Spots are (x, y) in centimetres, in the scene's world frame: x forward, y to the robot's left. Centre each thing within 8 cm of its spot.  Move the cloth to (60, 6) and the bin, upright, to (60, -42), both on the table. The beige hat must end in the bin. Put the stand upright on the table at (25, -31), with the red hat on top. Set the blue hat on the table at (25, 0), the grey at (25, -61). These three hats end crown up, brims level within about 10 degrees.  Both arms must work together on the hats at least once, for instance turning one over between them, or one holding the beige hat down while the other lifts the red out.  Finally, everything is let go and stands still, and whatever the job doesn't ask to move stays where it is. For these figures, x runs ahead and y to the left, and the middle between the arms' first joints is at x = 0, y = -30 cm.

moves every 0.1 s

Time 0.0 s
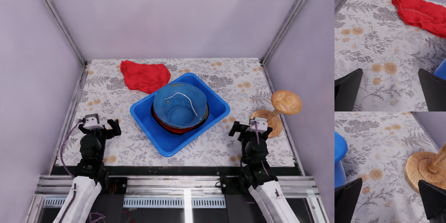C560 R588686344525514596597493476092 L426687348492515599598485510093

R495494500496497502488 L502500508497500500478
R489488500492495503488 L503499515495500501478
R473472498482489508491 L508496537488500502483
R460452497477485512500 L512479558489500501500
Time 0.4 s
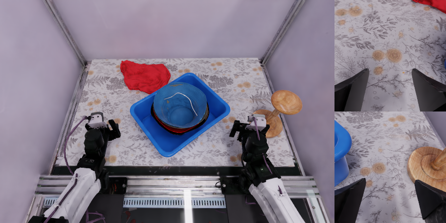C560 R584684344519527594598492482080 L427697350492536593599491512071

R443454487477487513500 L517458582491500501500
R434472473478492511500 L518453593492499501500
R430498458480499507500 L518457592489498501500
R444505451483509502500 L517470586483498501500
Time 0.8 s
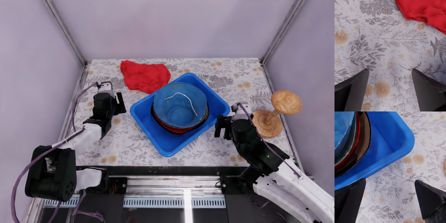C560 R557675336493549587600501507080 L433688378493550586599495512071

R455500456488518500500 L514489577477497499500
R459492461493522501500 L511502570474495496500
R457487465497522503500 L507513565475492489500
R454486466498521504500 L505519562476490482500
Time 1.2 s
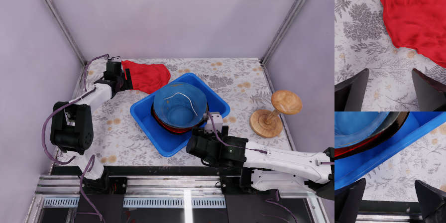C560 R536679322502564577600496501080 L438689404493568573599494515071

R451483466498518505500 L499521553480487479500
R448483466497516504500 L497520546482486477500
R447485466496513503500 L499512530487489481500
R446488463494511502500 L502504520491491484500
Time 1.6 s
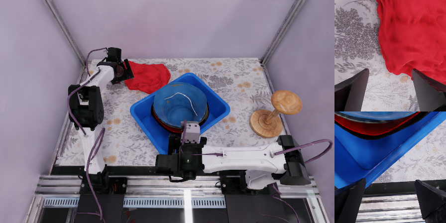C560 R513677310506569572600500491080 L437698420498580560594481528071

R450493464492510501500 L503496507495494490500
R453496466491509500500 L502490503498496493500
R469509478490507499500 L499487503500497496500
R482519489489505498500 L498487504501498497500
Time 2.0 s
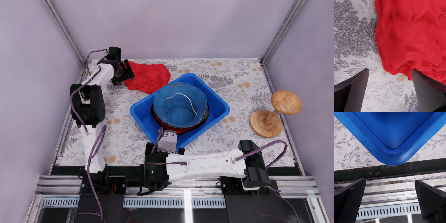C560 R495679300508576564599502485080 L439700420501583556592478532071

R499528500490503498500 L497486506502498498500
R501532507491502500500 L497486507503498498500
R503529510493501500500 L496488507502498499500
R501519508495500501500 L497493504
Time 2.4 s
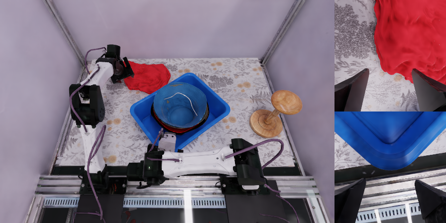C560 R496690301512582556598498481080 L438697421501582558591476533071

R497505505497499502500 L498497502
R498499502 L500502499
R501496503 L500504498
R504495503 L501503499
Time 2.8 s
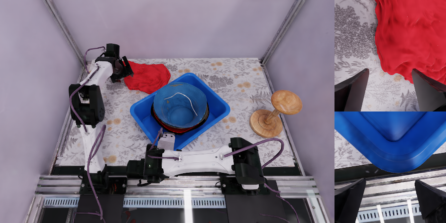C560 R494692301509584554598501482080 L438696422501582557591475533071

R505495504
R506495504
R506494504
R505495503
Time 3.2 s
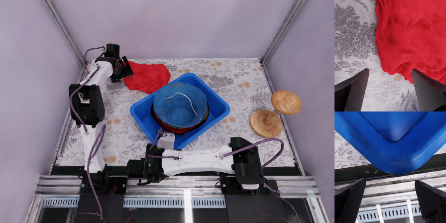C560 R494692301510584554598500482080 L438696422501582557591476533071

R505495502
R505495502
R504495502
R502495502
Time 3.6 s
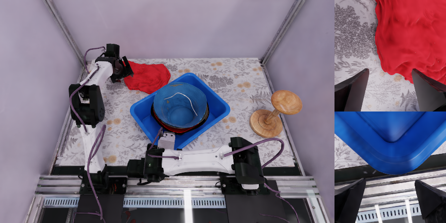C560 R495692301511584554598499482080 L438696422501582557591476534071

R501495502
R500496502
R499497501
R499498501
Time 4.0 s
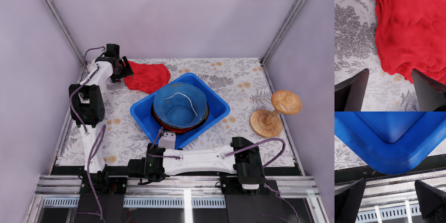C560 R495691302511583555598499482080 L438696422501582557591476534071

hold
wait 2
R500501502 L499504503
R501501505 L498507505
R503502511500499501500 L496517513
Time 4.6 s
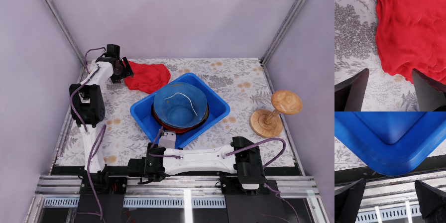C560 R496690303511583555598499482080 L438699421501583556591476534071

R505503517 L495522521
R503503517 L493523528503500500500
R499503515 L490521532505500500500
R496503511501497502500 L490512526506500500500
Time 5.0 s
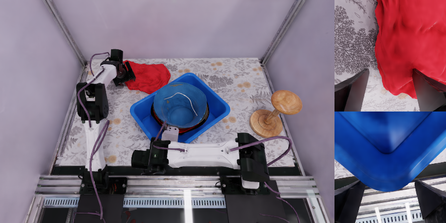C560 R498690308512583555598498481080 L438710425501585553591477535071

R496504509500497501500 L490503520506500500500
R496504508 L492501514506500500500
R497503509 L493505510504500500500
R497504508 L493506508
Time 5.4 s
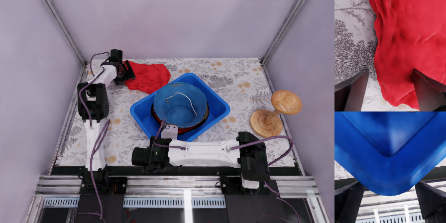C560 R498690309510583555599499484080 L437711429501582557591475534071

R498504507 L493507505
R499504506 L493508502500500501460
R499504505 L493508501500500501460
R500504504 L493508500499499501460
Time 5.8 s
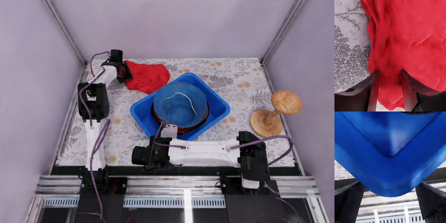C560 R498690310509583555599499485080 L438711431503581559591473532031

R500504504 L491509498498499502467
R500503504 L490510497498499502472
R501503503 L492510496498499501484
R501503503 L496510495497500501491
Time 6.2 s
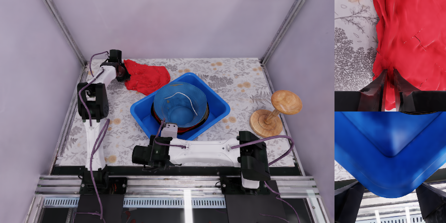C560 R497691311509583555599500485080 L437711432503580560591473532010

R501502502 L497510495497500501492
R501502501 L497510495497500501492
L497509495
L497503495
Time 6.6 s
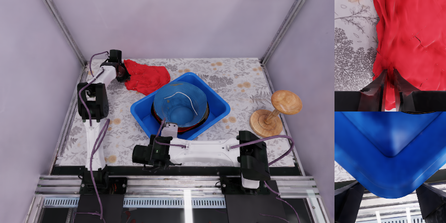C560 R497691311509583555599500484080 L437711432503580560591473532010

L497496496
L497489496
L497483496
L497481496
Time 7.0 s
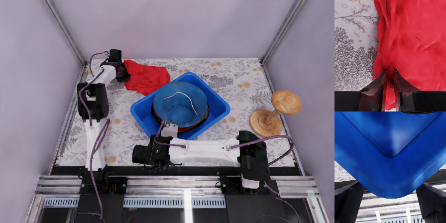C560 R497691311509583555599500484080 L436711431502581558591474532010

L498479497
L499480499
L499480501
L500480503
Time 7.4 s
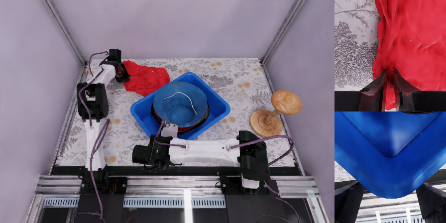C560 R497691311509583555599500484080 L436711429502583556591475533010

L500480504503499500492
L500480504503499500492
L500480505503499500492
L500480505503499500492
L501481505503500500492
